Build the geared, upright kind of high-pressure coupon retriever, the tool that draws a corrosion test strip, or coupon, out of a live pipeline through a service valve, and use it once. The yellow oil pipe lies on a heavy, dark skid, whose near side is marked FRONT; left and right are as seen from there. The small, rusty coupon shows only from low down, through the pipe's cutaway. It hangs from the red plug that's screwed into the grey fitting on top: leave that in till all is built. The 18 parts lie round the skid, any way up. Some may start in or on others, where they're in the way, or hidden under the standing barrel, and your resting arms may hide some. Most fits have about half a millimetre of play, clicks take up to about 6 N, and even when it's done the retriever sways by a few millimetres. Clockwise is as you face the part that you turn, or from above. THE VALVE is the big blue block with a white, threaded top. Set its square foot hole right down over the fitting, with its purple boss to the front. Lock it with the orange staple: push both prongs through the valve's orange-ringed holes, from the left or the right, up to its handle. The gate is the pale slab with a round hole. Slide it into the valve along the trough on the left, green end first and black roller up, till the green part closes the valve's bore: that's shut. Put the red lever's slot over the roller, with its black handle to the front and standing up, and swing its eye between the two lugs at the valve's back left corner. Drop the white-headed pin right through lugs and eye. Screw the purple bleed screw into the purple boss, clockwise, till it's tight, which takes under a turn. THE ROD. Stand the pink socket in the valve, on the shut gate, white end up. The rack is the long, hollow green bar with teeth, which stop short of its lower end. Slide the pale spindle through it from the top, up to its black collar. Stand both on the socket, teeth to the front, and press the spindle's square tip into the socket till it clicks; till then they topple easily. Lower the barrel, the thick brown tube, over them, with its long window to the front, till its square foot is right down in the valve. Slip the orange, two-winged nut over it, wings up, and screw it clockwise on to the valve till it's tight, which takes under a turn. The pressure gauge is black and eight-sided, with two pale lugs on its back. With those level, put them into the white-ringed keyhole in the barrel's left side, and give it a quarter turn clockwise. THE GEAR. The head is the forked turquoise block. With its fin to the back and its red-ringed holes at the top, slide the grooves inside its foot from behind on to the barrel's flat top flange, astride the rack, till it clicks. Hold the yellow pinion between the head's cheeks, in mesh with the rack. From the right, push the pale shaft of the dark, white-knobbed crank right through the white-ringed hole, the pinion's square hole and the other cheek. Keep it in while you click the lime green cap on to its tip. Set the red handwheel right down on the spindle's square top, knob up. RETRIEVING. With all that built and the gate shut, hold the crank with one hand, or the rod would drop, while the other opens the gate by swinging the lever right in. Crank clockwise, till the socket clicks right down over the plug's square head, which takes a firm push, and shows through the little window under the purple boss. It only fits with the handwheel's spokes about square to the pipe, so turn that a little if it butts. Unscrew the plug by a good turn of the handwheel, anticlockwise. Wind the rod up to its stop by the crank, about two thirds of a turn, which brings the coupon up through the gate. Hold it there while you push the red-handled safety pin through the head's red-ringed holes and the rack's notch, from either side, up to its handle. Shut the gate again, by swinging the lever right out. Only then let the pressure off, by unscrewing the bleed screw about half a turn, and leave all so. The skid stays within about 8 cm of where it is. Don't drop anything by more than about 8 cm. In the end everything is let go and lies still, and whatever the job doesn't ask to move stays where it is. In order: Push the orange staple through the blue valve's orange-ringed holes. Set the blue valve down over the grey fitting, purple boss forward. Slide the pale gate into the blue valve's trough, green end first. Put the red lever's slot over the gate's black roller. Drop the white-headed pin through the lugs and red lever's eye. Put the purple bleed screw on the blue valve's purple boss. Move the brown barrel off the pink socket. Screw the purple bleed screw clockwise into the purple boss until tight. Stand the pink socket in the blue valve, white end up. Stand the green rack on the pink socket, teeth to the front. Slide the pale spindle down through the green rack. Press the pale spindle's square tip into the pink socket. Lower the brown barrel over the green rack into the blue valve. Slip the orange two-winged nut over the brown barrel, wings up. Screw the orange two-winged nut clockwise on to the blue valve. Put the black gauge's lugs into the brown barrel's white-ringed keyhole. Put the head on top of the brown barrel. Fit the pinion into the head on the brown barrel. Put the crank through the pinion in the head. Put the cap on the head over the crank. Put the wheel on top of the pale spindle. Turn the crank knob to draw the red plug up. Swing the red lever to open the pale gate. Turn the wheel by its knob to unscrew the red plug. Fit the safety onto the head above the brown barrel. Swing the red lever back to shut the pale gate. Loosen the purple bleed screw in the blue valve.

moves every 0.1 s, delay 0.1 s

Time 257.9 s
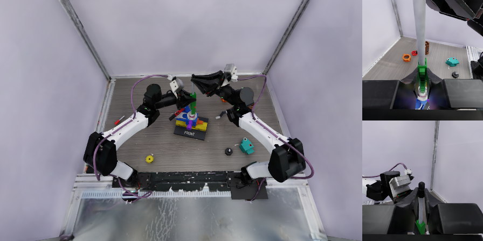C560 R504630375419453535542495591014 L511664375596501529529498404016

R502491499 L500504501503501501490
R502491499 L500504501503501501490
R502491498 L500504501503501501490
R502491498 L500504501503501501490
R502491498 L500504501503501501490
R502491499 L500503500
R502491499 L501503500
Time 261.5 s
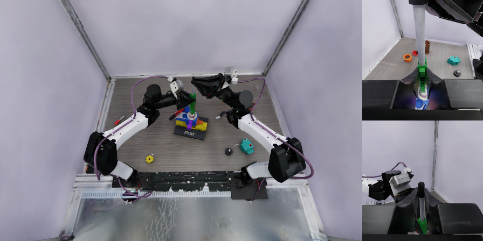C560 R505632374420451536542498591014 L511665375596501528528501404016

R497519499500499497490 L500495501
R497519499500499497490 L500495501
R497520499500499497490 L500496501
R498520500500499497490 L500496501
R497519500500499496490 L499496501
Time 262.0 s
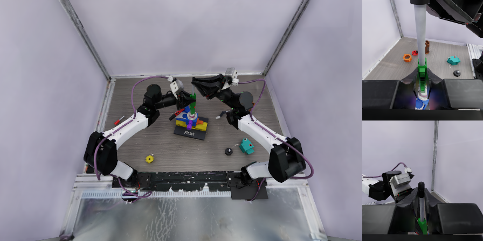C560 R505633374421450535542498591014 L511665375596501528528501404016

R496518501499499496490 L499496502
R495515501498499496490 L498496502
R496512501499499496490 L498496503
R497509502499499496490 L498496503
R497507502499499497490 L498496503
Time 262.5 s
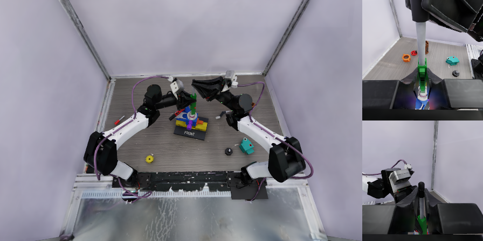C560 R505635373421450536543498590014 L511665375596501527527500404016

R497507501500499497490 L498496503
R497505500 L498496503
R498504499 L499496502
R498503499 L499496502
R498503500 L499496502
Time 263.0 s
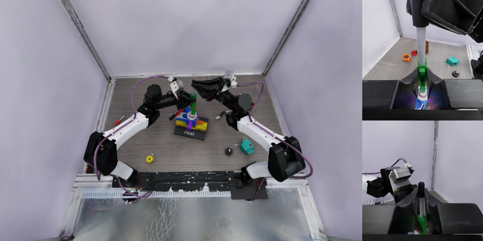C560 R505636374420451536542497591014 L511665375596501528528499404016

R498503500 L499497502
R498503500 L499497501
R499503500 L499497501
R499502500 L499497501
R499502500 L499497501
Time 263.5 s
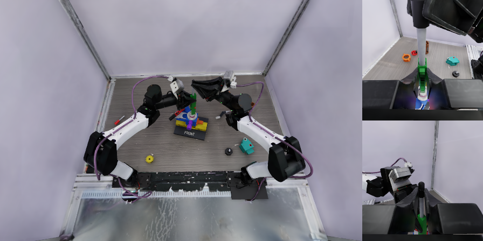C560 R505636374420451535542497591014 L511665375596501528528499404016

R499502500 L499497501
L499497501
L499497501
L499497501
R500503500499502500490 L499498500501499501490
R501506501499504501490 L500499500500499502490
R502510501499506501490 L501498499
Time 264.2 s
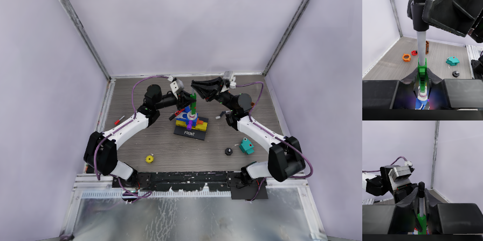C560 R504637374419453535542496591014 L511665375596501528528499404016

R504511501499508502490 L501498498501500503490
R506508500500509503490 L502498498
R507504499501509504490 L502498498
R508501498501509505490 L502498497
R508497497501509505490 L503498497
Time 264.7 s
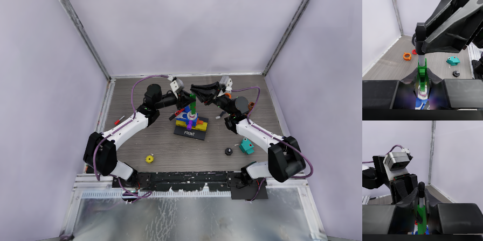C560 R504645375420457541547495588014 L511665376595502530530498405016

R508493497502508506490 L503498497
R508492496502507506490 L503498497
R507494496501506506490 L502498497
R506497496501506505490 L502498497
R506497497500505505490 L502498498
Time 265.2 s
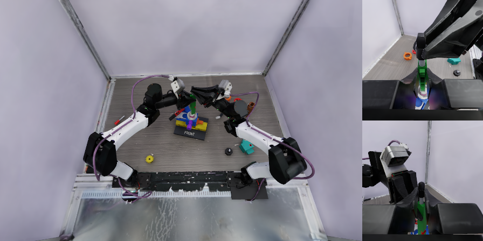C560 R504647374422456544552495585014 L511665375595504530530500405016

R505497498499504505490 L501498498
R505497498499503504490 L501498498
R504497499498502504490 L501499499
R504497498498502504490
R504497498498502504490
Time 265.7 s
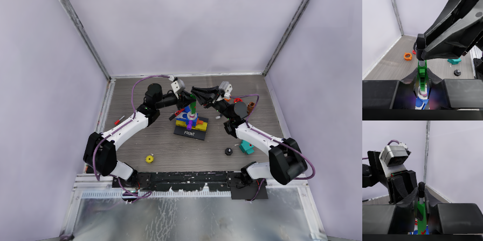C560 R505647374424454546554494584014 L511665375596503529529501404016

R504497499498502504490
R503497499498501503490
R502497500498500503490
R502497500
R502497500
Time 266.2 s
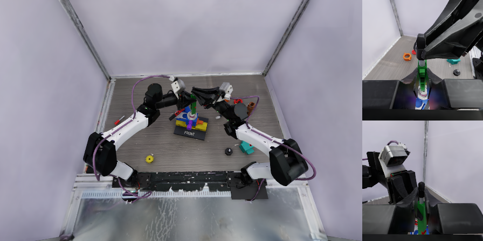C560 R505647374425453547556495583014 L511665375596503528528501404016

R502497500
R502497500
R501498500
R501498500
R501497499
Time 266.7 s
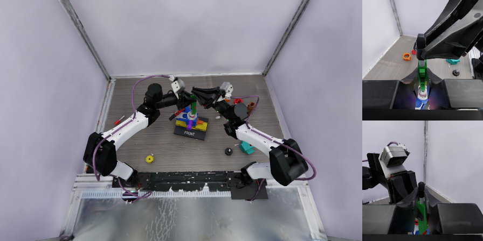C560 R505647374426453548555497583014 L512665374596503528528500404016

R501498500
R501498499
R501498499
R500497499 L499500501500499501490
R501497499501500502490 L498501501500499502490
R501497499 L498501501
R501498499501500503490 L498500500
R500498500 L498500501
R500498500 L498500501
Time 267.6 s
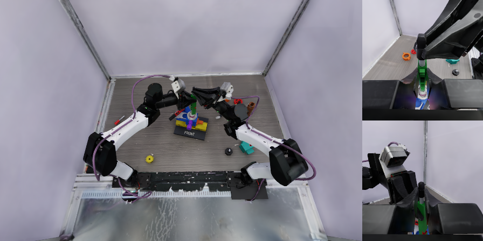C560 R506647373426452548555498583014 L512665374596504528528500404016

R500498501 L497500501
R500498501 L497500501
R500498501 L498500502
R500498501 L498500501
R500498501
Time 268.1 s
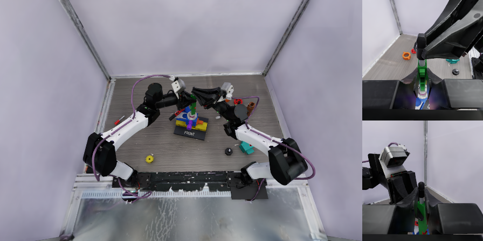C560 R506647373427451548555499584014 L511665374596505528528500404016

R500498500
R500498500
R501498501
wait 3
R500501500
R500503500
R500505501 L500502500
R500507501499501499490 L500502500
R500510501 L500502500
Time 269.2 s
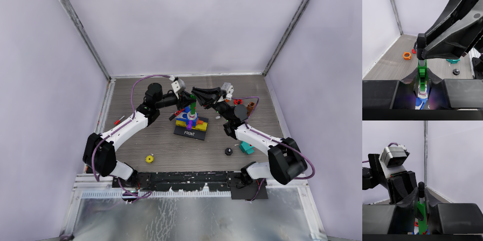C560 R505647373427451547555499584014 L511665374596505529529501404016

R500513502 L501503500
R500513502 L501502500
R500512502 L501502500
R499512502498500498490 L500502500
R499512502497500498490
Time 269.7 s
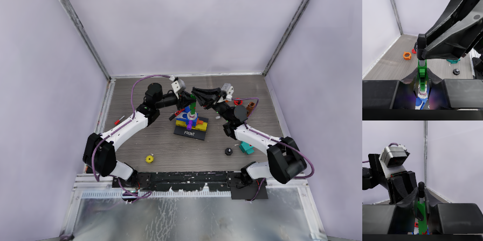C560 R505647373428450547555498583014 L511665374596505529529501404016

R499512501497500498490 L500502500
R499512501497500497490 L500502500
R499511502498500497490 L500502500
R499508501 L500502500
R498506501 L500502500
R498506500 L500502500
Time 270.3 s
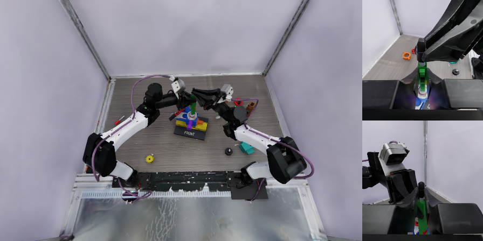C560 R505648373427450548555499583014 L511665374596505528528500404016

R498505500
R498505501
R498504500
R498503500
R498503500
R498503500
R499503500
R499502500
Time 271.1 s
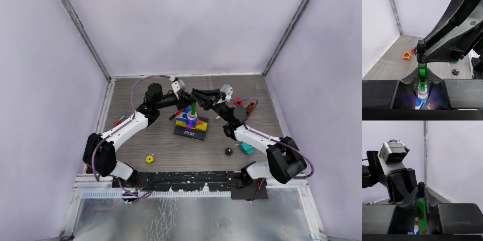C560 R505649373427451548555499583014 L511665374596505528528500404016

R499502500
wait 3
R499504500
R499506500
R499509500498499499490
R499512501
R499512500
R499514500
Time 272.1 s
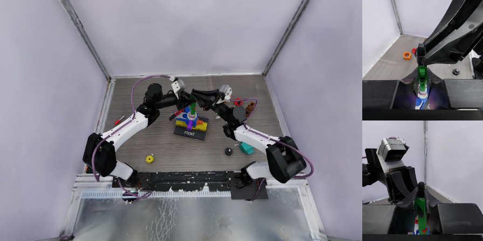C560 R505651374426452548555499583014 L511665374596505529529500404016

R499513500
R498514501497499499490
R498515501496499499490
R498516501496499498490
R498515501496499498490
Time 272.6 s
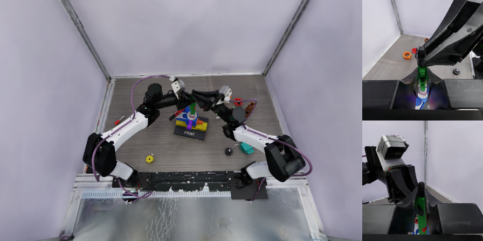C560 R505652374427452548555498583014 L511665374596505529529501404016

R498515501496499498490
R498515501496499498490
R498515501496499498490
R498515501496499498490
R498515502496499498490
R498514502495499498490
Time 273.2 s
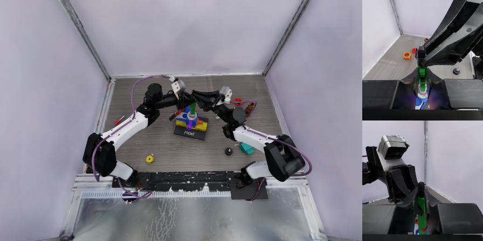C560 R505652373427451547555498583014 L511665374596505528528501404016

R498513502495499498490
R498513502495499498490
R498513502495499497490
R497513502495499497490
R497513503495499497490
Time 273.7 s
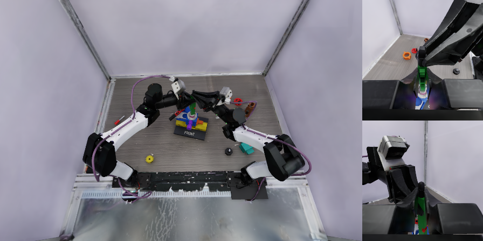C560 R505652373427450547555497583014 L511665374596505528528501404016

R498513503495500498490
R498513503495500498490
R498513503495500498490
R498513503495499497490
R498513503495499497490
R499506502497500498490
R501499501500500500490
R501499501500500500526
R501499501499500500526
R501499501499500500524
R500491498
R499488495504499502500
R499487495504499502500
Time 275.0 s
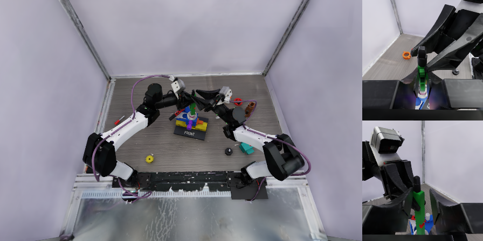C560 R506655375427453550557500582038 L511665374596505529529499404016

R499487495504499502500
R506489490503498501500
R513489485503498501500
R519489481503498501500
R520488478503497502500
R518483479505497503500
R514478484506498505500
R515471486508499506500
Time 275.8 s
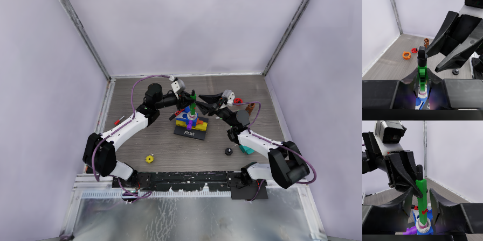C560 R510660371423460551555501584038 L511665374596505529529500404016

R515468486509500507500
R516467486510501507500
R517467486510501508500
R517467486511501508500
R517468487510501508500
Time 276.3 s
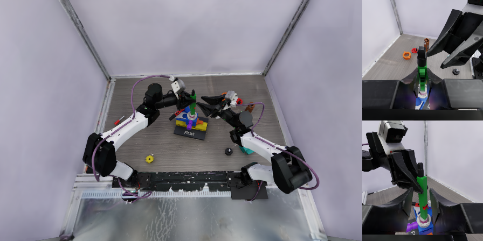C560 R513660369423461551554502584038 L511665374596505529529500404016

R514468488510501507500
R511466488511501507500
R509467490511501507500
R509469491510501507500
R509470492510501507500
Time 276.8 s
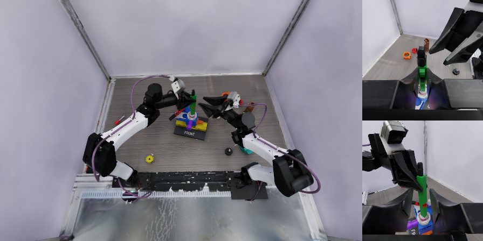C560 R515660368423461551554502584038 L511665374596505529529500404016

R508469492510501507500
R508470492510501507500
R506473492510501506500
R505478494508501505500
R503484497506501504500
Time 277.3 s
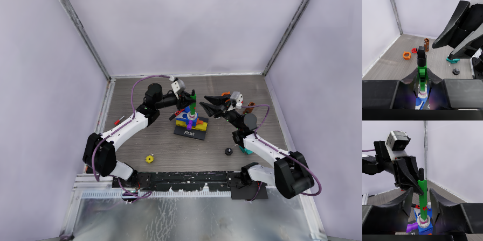C560 R516655366425456549554500584038 L511665374596505529529500404016

R502490499504501503500
R502494501
R501497503
R500501504
R500502504
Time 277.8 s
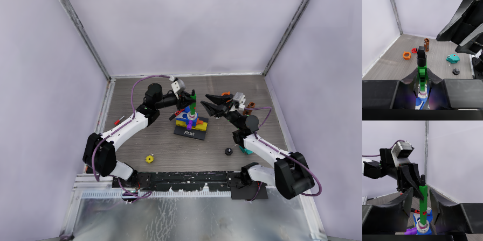C560 R517651365426451546555497584038 L511665374596505529529500404016

R499502504
R499502503
R499501502
hold
hold
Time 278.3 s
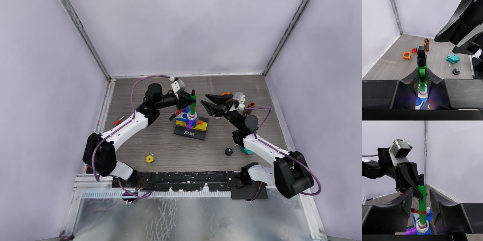C560 R517652366427451547555498583038 L511665374596505529529500404016

hold
hold
hold
hold
hold
hold
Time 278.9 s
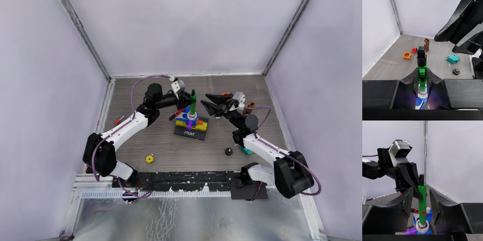C560 R517652366427451547555498583038 L511665374596505529529500404016

hold
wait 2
R511510499500501497500
R522521499499503494500
R531531498498504492500
R532540496496504490506 L500500503499495501490
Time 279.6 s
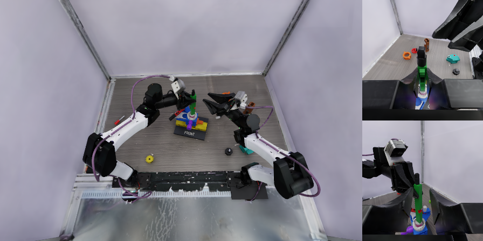C560 R521653368428452551559497581038 L511665374596505529529500404016

R530544497495503489506 L499500505499490501490
R529545500494503488500 L497500508499485500490
R519537498495501491500 L497500506499487500490
R518537498494501490500 L495501505499486500490
R520537498494502490500 L494504506499486500490
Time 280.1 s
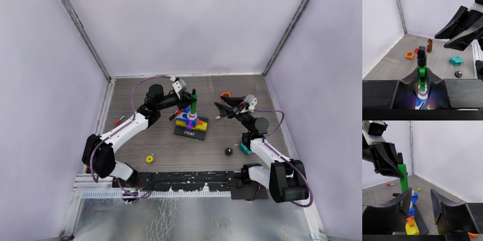C560 R535663371430461560566495575044 L512664375594505535535501406016

R528541501493505488500 L495506505499484500490
R522537501494504490500 L495507505499487500490
R521537500493503490506 L494508505499486499490
R522539500493503490506 L493508506498485499490
R529544502491505489500 L493508505499484499490
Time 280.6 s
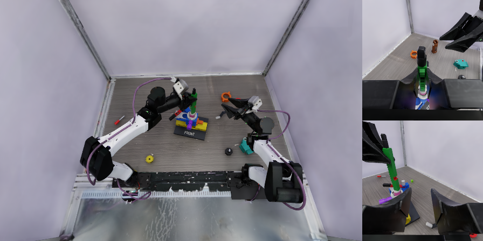C560 R546671374432471568572492569047 L511663376588506546546501411016

R523540501492504491500 L494507505499486499490
R521541500491502491500 L493507505499486499490
R523543500490503491500 L492507505499485499490
R530546501489504491500 L492507505499484499490
R523539499490503493500 L492507505499486499490
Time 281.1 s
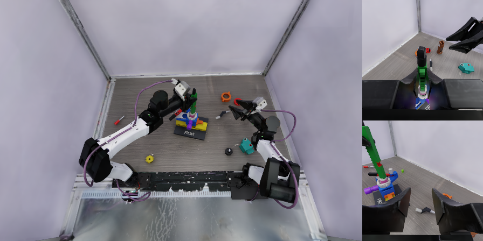C560 R558680377438482576578490562049 L511663376582506557557502418016

R521539498490502493505 L492507505499486499490
R522538497490503493505 L491508505498485499490
R530539498489504492500 L491508505499484499490
R524533498491503494500 L491508504499486499490
R523531498491502494500 L491508504499486498490
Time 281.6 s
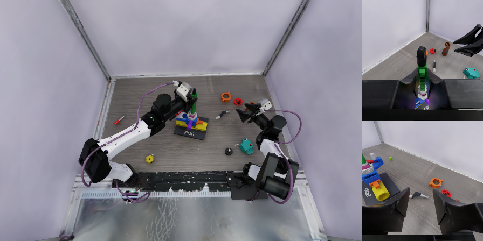C560 R571691378446495584584491554053 L511663376574506567567502426016

R524528498492502494500 L491508504499485498490
R531529499491504493500 L491507504499484498490
R524524498493502495500 L491507504499486498490
R522525498493502495506 L491506504499486498490
R523526498493502496506 L492507505499485498490
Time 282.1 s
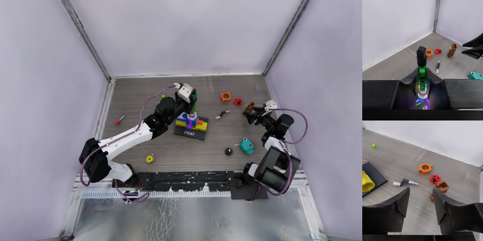C560 R584700379455507589589492546054 L510663377565506575575502434016

R529527499492504496500 L493507504499484498490
R529530502491505497500 L493507504499483498490
R523530504492504498500 L493507506499483498490
R517529506492504499500 L493508507499484498490
R515525505494504499500 L494508507498485499490
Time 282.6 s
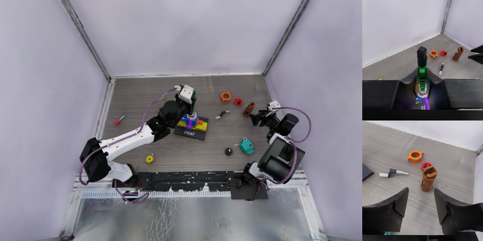C560 R595710380462518591592495539059 L509663376555505584584502445016

R510518507496502499500 L495507506498486499490
R506513509 L495506506499486499490
R503510510499500499500 L495507505499487499490
R501507509 L496507505499489499490
R500504509 L496507505499490499490
